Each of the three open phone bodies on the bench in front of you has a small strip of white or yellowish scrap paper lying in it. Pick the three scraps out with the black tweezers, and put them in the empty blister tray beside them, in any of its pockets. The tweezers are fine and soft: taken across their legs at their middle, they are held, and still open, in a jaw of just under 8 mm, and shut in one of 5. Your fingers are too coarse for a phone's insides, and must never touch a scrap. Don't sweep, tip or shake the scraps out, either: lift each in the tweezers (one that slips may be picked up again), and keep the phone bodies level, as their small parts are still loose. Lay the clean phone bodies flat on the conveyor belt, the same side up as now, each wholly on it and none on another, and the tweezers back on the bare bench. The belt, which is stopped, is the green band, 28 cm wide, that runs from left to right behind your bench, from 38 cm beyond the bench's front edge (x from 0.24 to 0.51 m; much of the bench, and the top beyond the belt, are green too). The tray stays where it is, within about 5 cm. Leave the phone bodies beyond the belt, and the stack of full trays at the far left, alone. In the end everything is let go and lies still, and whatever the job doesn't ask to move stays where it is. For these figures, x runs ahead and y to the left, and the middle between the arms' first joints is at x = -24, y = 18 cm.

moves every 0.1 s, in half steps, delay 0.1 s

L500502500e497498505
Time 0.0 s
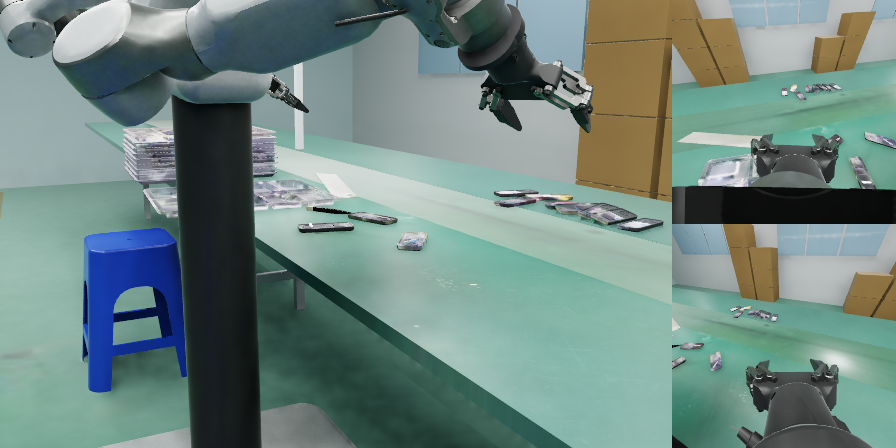C512 R571517455558558558572497431090e443498436 L487519636579560515519500402090e357475575

L505504498501504503500e495492520
L509510495501510503500e491484542
L512516492500514504500e487474562
L510526492501516507500e487464580
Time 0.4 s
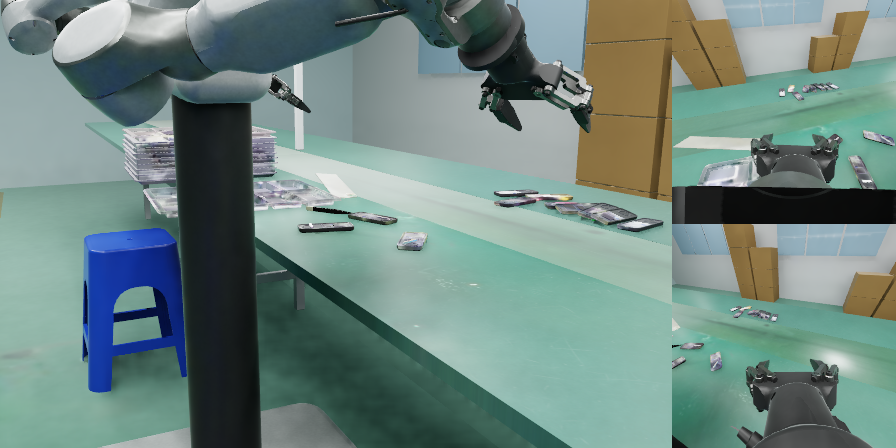C512 R571517455558558558572497431090e443498436 L489520636579561511513501401090e356471583

L515528487502520510500e491456595
L514536484501522512500e500448610
L516540481501524512500e509440619
L512548479501526516500e524434625
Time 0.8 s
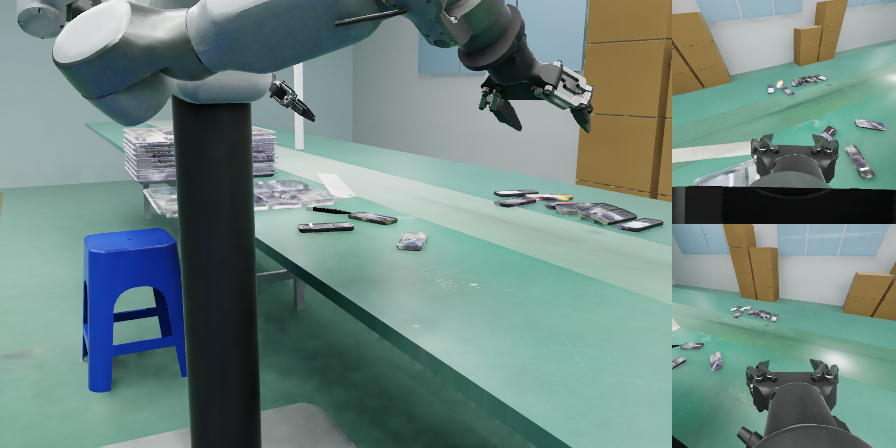C512 R571517455558558558572497431090e443498436 L494526633576565500497503400090e357461605

L511552476501528516500e539432630
L509556476501526516500e553428628
L502564477500524520500e570428625
L500566476502526521500e586430619
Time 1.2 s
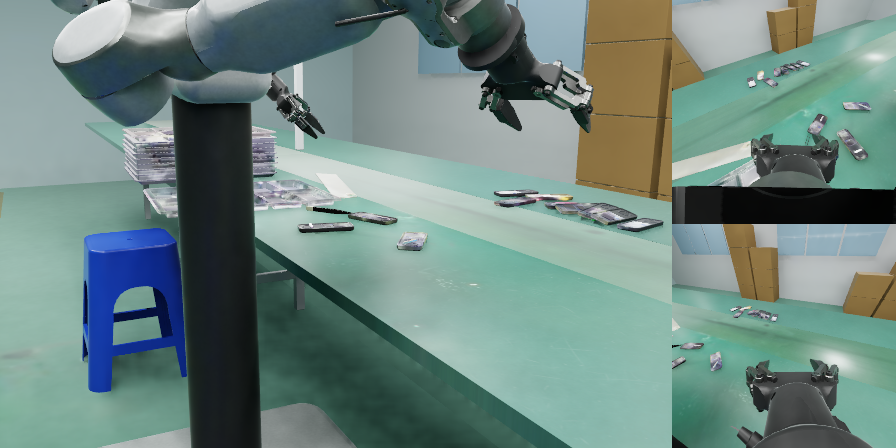C512 R571517455558558558572497431090e443498436 L497536627566574487478503403090e367447630

L498566479504524520500e599434610
L495566478504524520500e609438597
L492564479504522520500e618446583
L492562483504520520500e620454569
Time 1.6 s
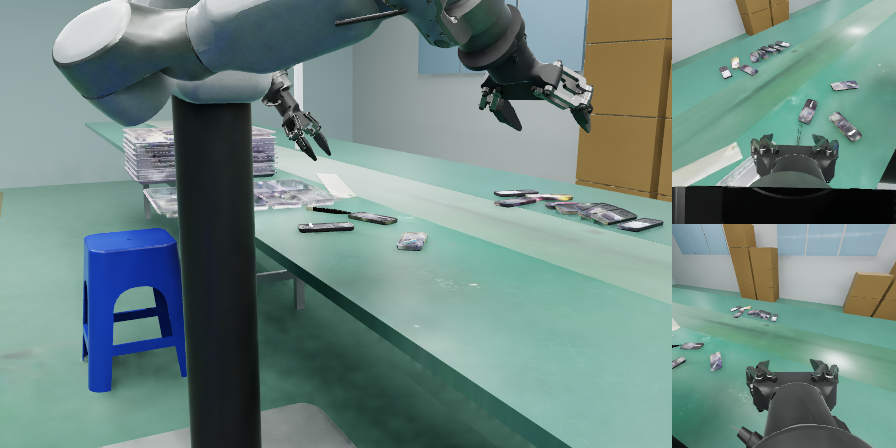C512 R571517455558558558572497431090e443498436 L497549623553582479461501408090e389435651

L494558484505518518500e618462555
L498550490505516513500e615470542
L494544493506516511500e603474530
L497540497507514510500e590482520
